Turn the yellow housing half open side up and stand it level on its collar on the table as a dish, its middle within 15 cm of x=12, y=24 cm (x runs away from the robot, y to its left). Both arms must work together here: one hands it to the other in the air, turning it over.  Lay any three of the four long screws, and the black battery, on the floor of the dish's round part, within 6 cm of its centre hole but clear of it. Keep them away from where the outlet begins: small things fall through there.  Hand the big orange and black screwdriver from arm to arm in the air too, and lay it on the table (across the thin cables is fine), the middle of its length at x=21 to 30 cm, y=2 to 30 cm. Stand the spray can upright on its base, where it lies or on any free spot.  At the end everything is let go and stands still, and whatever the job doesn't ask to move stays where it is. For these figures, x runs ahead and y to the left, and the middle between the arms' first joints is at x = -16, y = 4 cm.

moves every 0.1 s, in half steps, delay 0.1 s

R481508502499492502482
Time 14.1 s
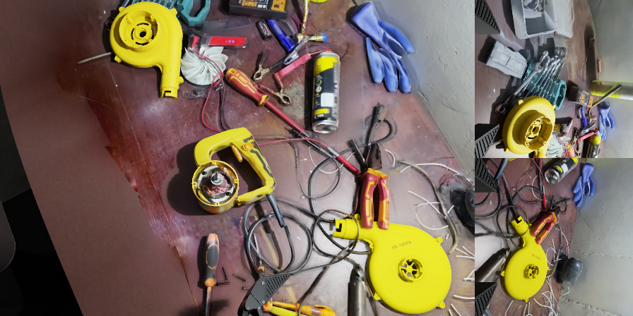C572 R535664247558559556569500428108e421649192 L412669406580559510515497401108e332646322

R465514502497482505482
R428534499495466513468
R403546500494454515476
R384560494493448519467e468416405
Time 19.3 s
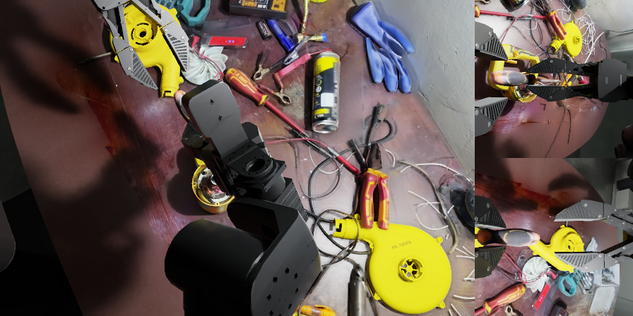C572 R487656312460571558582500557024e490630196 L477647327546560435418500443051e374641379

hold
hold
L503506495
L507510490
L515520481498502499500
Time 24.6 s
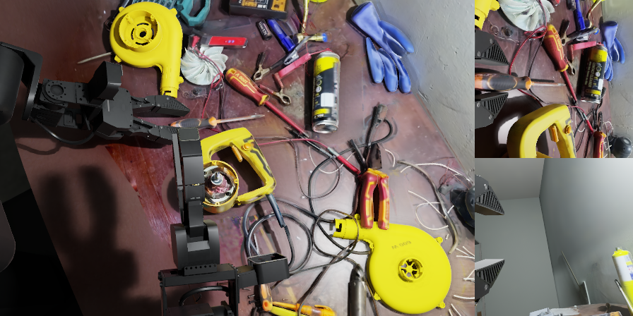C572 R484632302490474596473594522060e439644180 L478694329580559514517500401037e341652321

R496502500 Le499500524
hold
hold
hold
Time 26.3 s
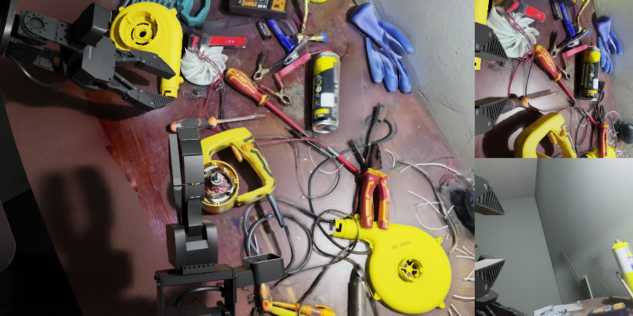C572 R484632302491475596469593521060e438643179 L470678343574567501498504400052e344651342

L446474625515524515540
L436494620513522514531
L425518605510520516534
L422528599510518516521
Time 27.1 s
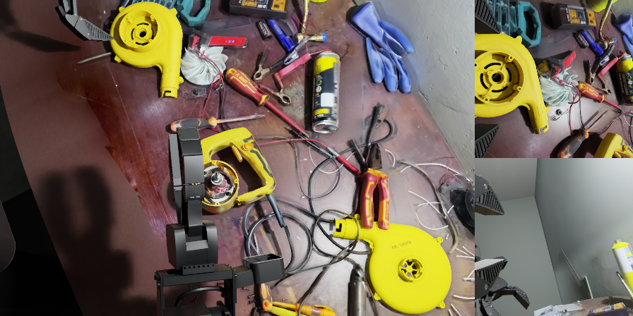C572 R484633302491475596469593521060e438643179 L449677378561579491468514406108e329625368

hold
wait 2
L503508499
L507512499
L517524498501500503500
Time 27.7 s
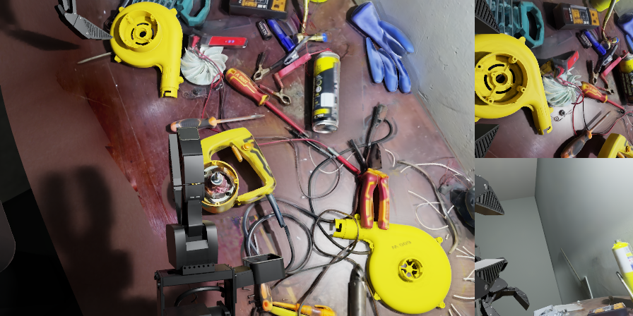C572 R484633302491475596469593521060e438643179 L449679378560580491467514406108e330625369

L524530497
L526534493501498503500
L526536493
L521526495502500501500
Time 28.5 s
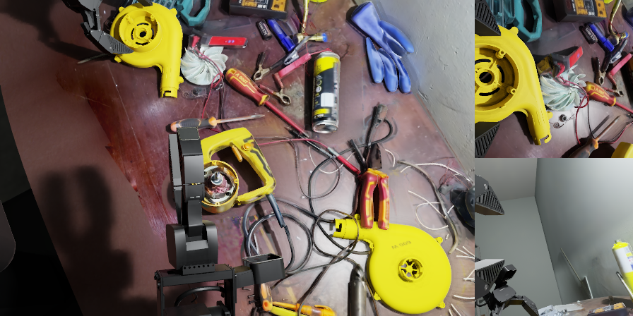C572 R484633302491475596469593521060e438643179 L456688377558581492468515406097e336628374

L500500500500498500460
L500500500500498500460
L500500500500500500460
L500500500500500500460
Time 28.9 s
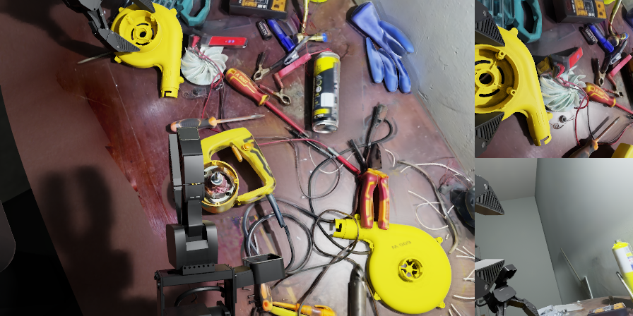C572 R484633302491475596469593521060e438643179 L456688377558581493468515406085e337628374

hold
L500482500
L501464498
L517434489496506487490
L531414480493512474490
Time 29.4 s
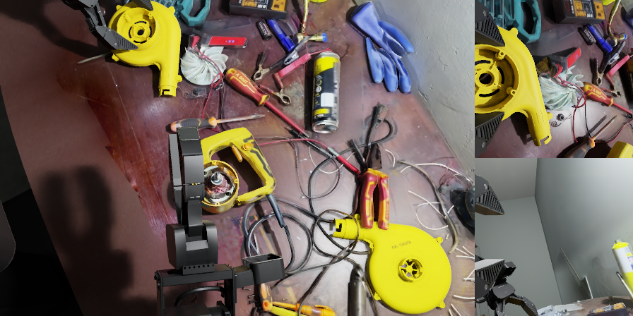C572 R484633302491475596469593521060e438643179 L456683376559580491468514406085e336628373

L542416467488518462490
L550424456485522454490
L551436454483522451490
L553438451482522448490
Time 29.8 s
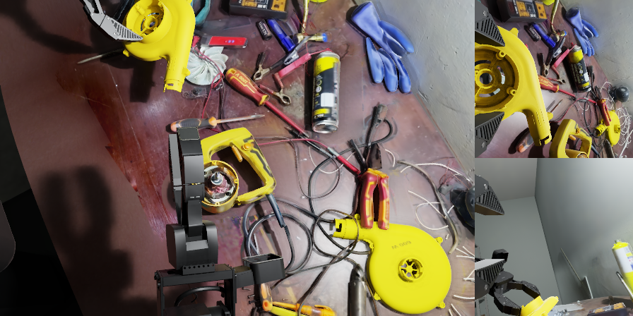C572 R484633302491475596469593521060e438643179 L465666368577559475459516410085e334631368

L555438450481522450490
L555434450481524450490
L557432451482524448490
L557434451482524448490
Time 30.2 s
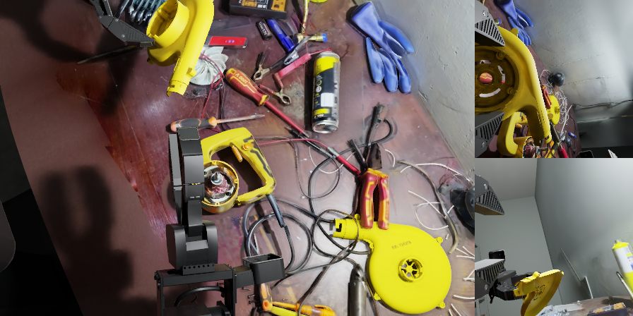C572 R484633302491475596469593521060e438643179 L476652357586523455450522416085e341641362

L557434451483524451490
L555436454482522452490e612562466
L543452466487516464490e592546471
L530466477492510476490
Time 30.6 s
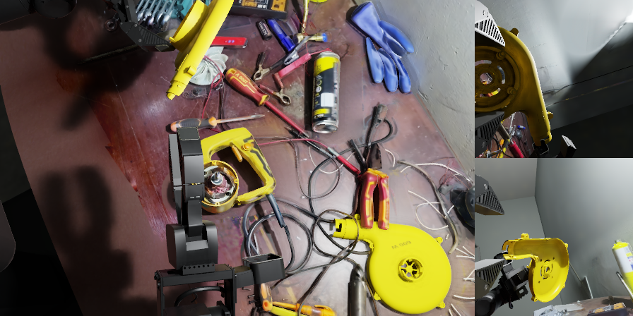C572 R484633302491475596469593521060e438643179 L486640347580489441446529421085e359653357

L513482493497504487490
L505492498
hold
hold
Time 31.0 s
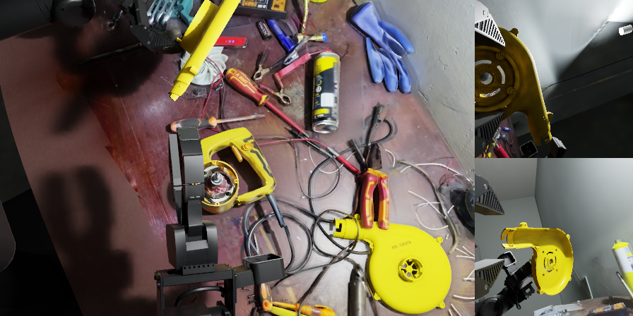C572 R484633302491475596469593521060e438643179 L489637345577481439446532422085e366656355

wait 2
R498498508
R498496517
R496492534
R496486547498498499500
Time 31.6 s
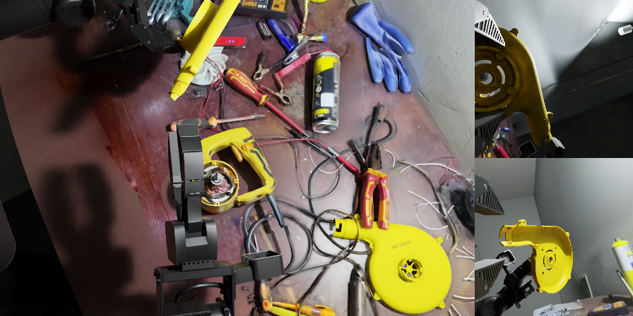C572 R484633304491476597468593520060e438644180 L489637345577481439446532422085e366656355

R493480553
R493478553
R495484540
R497486528
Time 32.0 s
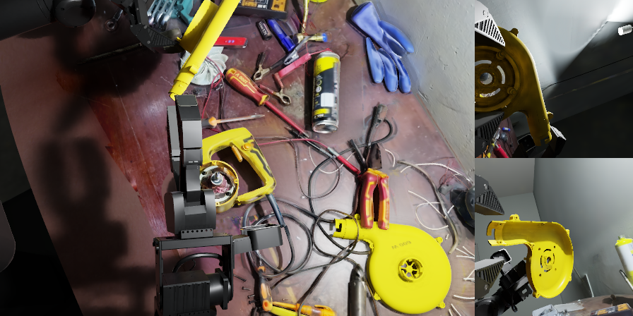C572 R483631314490477597468593519060e441647185 L489637345577481439446532422085e366656355

R500492513501500498460
R497492505501498498460
R499494502501500498460
R498500504498500499464
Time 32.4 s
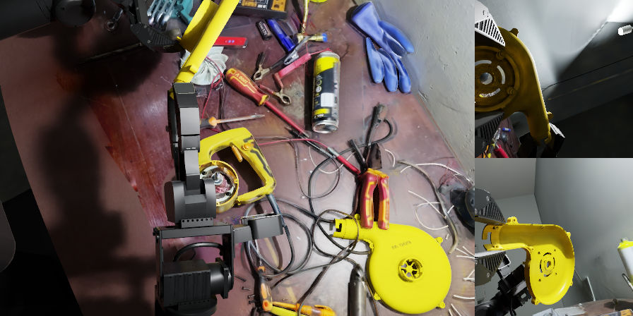C572 R483629316490476597468593520037e442649187 L489637346577481439446532422085e366656355

R499502502498500499464
R497502501500500500464
hold
hold
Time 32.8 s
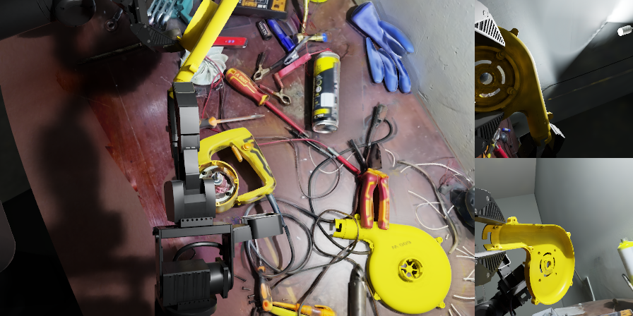C572 R483629316490476597469593520037e442649187 L489636346577481439446532422085e366656355

hold
hold
L501502498500500500524
L501502498500500500524
L501502498500500500521
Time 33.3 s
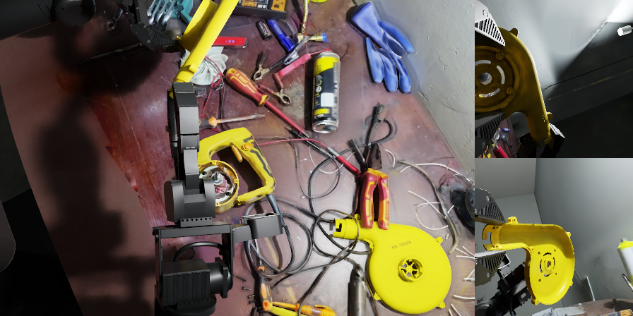C572 R482630316490477597469593519037e441649187 L489636345577481439446532422090e366656355

R502496501 L499502502499500502512
R502496501
hold
hold
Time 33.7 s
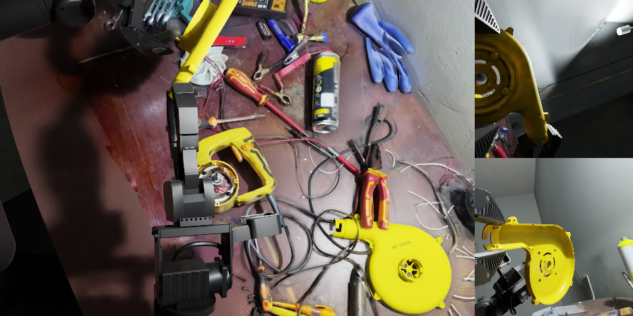C572 R482630317490477597468593519037e441649187 L489636345576481438446532422108e365656355

hold
R497514487496500491490 L496498503493502505500
R492528476490500484490 L494494503488504510500
R481554459484498469490 L486486506476508519500
R467570447481496459490 L479480510467512525500
R454570454485488451490 L482484509460514533500
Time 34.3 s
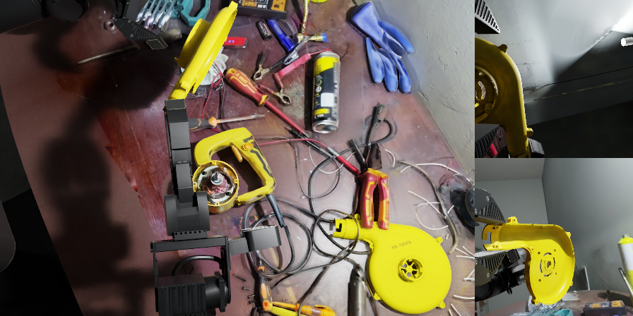C572 R479638311486486598484598512037e440646183 L487634347576480438440515421108e363654357

R442560463491480448490 L489488508457514539500
R437550474494474447490 L501498507455512544500
R437546479494472447490 L512508508454512550500e500488522
R435542482496470446490 L518514505451512556500
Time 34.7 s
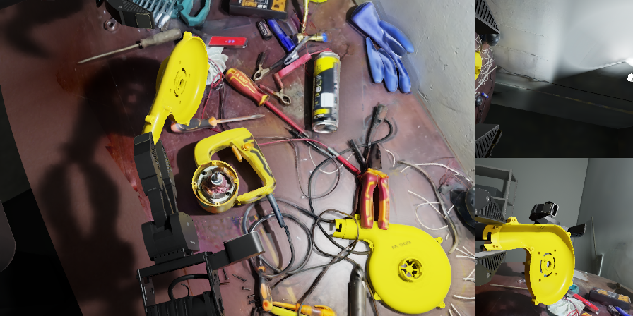C572 R466651304468502595520598504037e439644180 L486633349576482438436469430108e359650362

R437542483497470445490 L522510509451512556500
R437542483496470446490 L523512507451512556500
R430542482498470447490 L525514513451512556500
R439542487503470447490 L525514513451512556500
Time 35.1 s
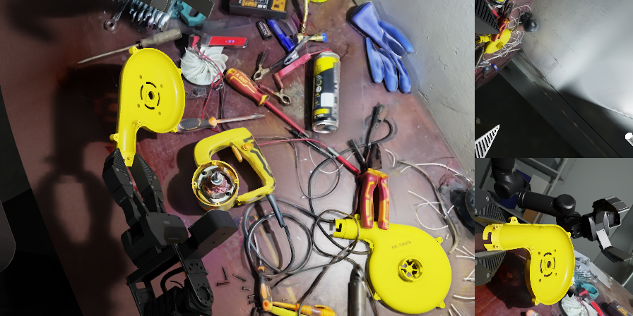C572 R455661301454521586556582509037e441642178 L491636350576490436454423456108e364648368

R448540491504468448490 L527516514453512557500
R465538498506468449490 L528518512453510557500e558490523
R475536501511468449490 L530522511453510557500e545480530
R484536505513468448490 L543536509467500555488
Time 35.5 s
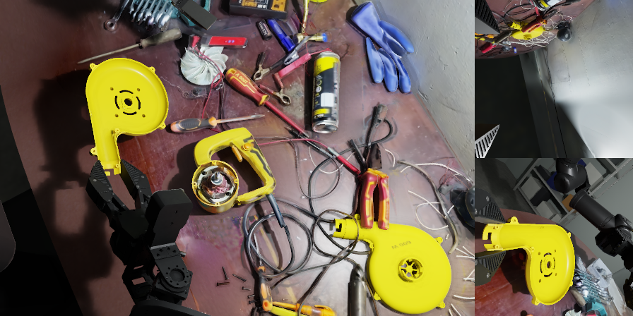C572 R448670300448537577579555526037e448636172 L496639352573498432489401492108e374646373

R482538504512468450490 L556554509485492555488
R487538504512470450490e536488500 L570564500505482552481
R487540503512470450490e529492501 L582570498521476551486
R487540503510474458490 L587562493525474547483
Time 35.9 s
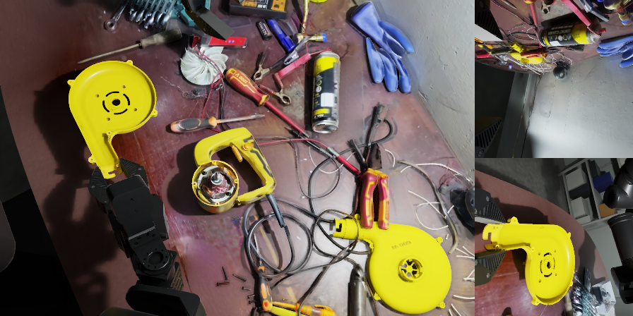C572 R446678301450550570586520548037e456633171 L509652355576524440530405499093e379643377

R490542502508480468490 L590560491526474545488
R494542499505488482490 L590560491528474546484
R496540498501494494490 L592558491527474548488
R499532497 L590554492524476544488
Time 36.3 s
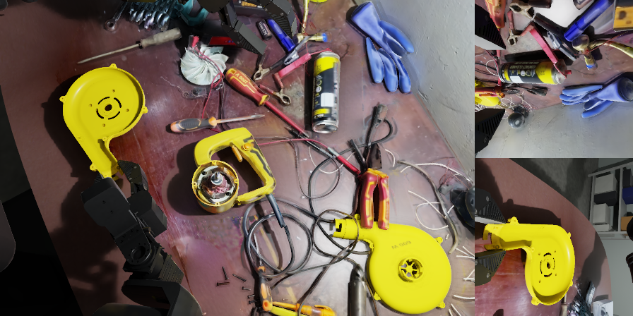C572 R444686301452557567581501558037e459633172 L526668356570562465563423491075e394645372

R500520500 L588556496525476542493
R499508502501500498519 L564542497519482532500
R499502502501500498519 L546526494511490522500
R499500502500500500517 L521514507506494510500
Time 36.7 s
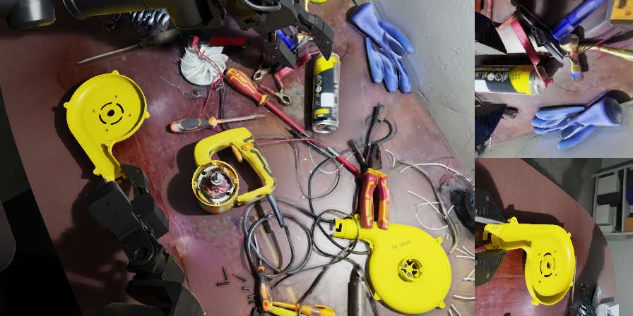C572 R444690301452557566581501558043e459634173 L541678356554583485583444492067e416641364

R500500500500500500507 L508502502
hold
hold
hold
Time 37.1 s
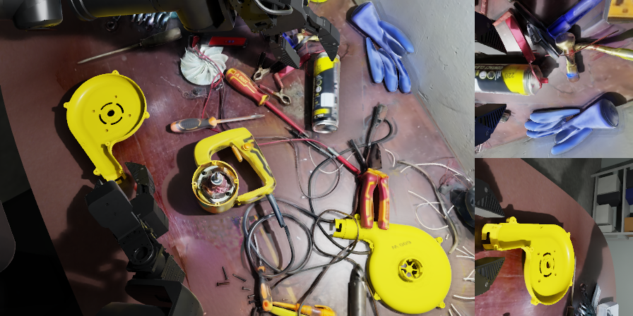C572 R444690301452557566581501558054e459634173 L542679356552584488584447492067e420640362

L505506498
L510512498
L517524498
L522534496
L525540495e524482497
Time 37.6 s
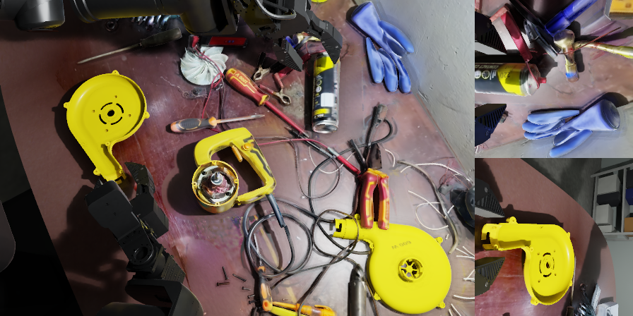C572 R444690301452557566581501558054e459634173 L545683356553584488584446492067e422639362

L526542493e526478498
L523536499
L519532498
L513520496
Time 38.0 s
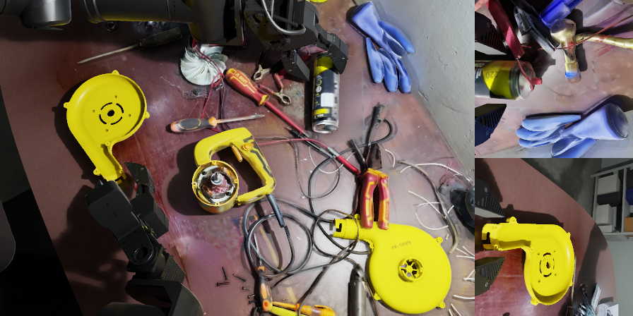C572 R444690301452557566581501558054e459634173 L549691355552584488584447492067e426636360

L508510497
L505502498
Le503492506
L503498499502500501460e504490509
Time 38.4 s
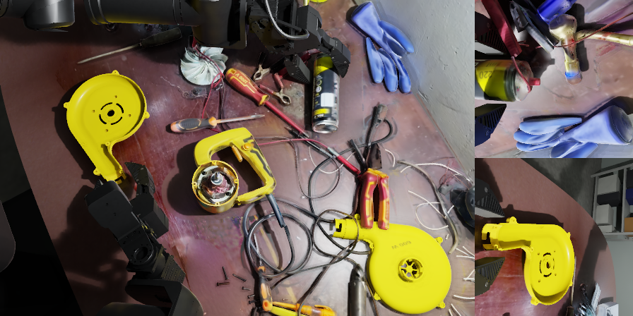C572 R444690301452557566581501558054e459634173 L551693355552584488584447493067e428635359

L501500503502500501460
L503498499500500500460
L500500500500500500460
L501500498500500500460
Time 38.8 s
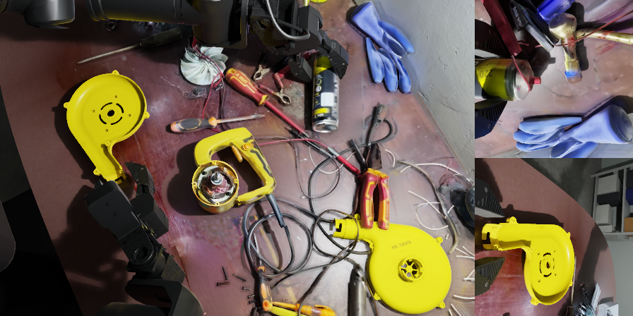C572 R444690301452557566581501558054e459634173 L551693355552585488585447492054e428634360

L501500498500500500460
hold
hold
hold
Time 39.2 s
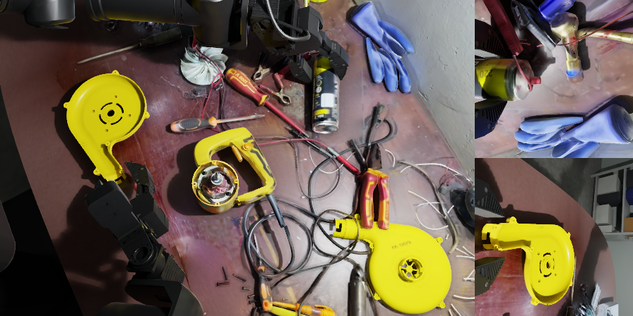C572 R444690301452557566581501558054e459634173 L551693354552585488585447492055e428634360

hold
R505482496 L499482497501500498490
R507466490499498497500 L498464495504502497490
R529456470497484489500 L501442489514510489490
R545456451493472483500 L502432488524514483490
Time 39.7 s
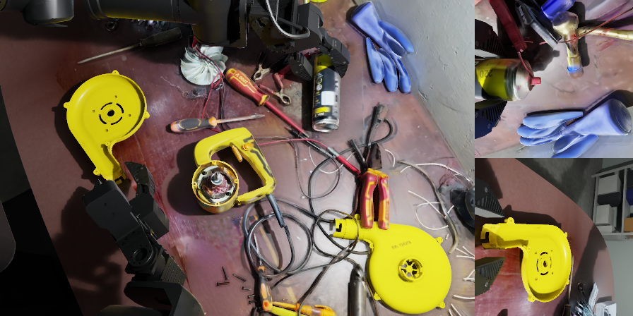C572 R445686299451558565580500560054e462631172 L551688354553584490584446489055e427634362

R578474437490458472500 L499440488537522476490
R590492427488448467500 L498452486546528472490
R603506423488448462488 L496460487550530472490
R599508421487448464488 L495460484551530470490
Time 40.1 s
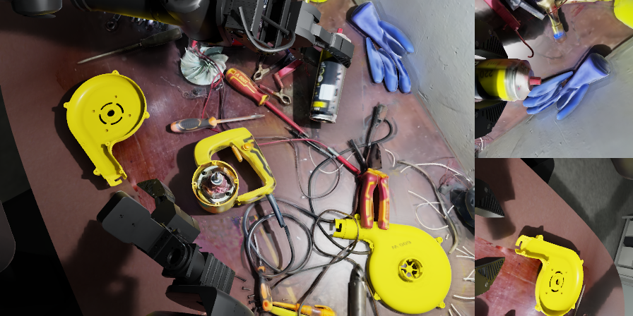C572 R458681285445572543555493583053e474622171 L551676354567574504569440461055e421635367

R593512415485446463475 L497460485550530469490
R593512415487446464481 L493464487549528471490
R589514415486448466476 L495472488549528471490
R587516414486450466484 L497480489549530471490
